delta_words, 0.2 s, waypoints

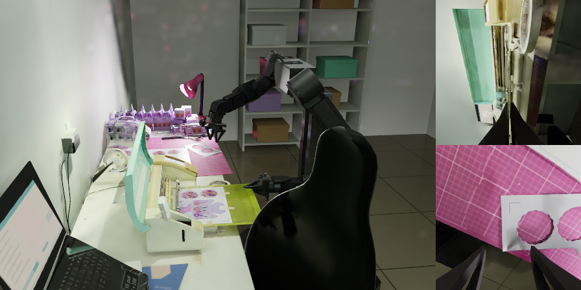R -22 722 2068, -14 99 -10, -62 -1 78, 54. L 120 768 1584, -100 0 -9, 0 100 -1, 2. Camera 805, 0 34 94, 100 0 0

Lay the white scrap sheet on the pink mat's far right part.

R down 48 away 2 tipaway 6 tipright 7 open 1 L right 23 up 1 away 1 tipaway 0 close 2
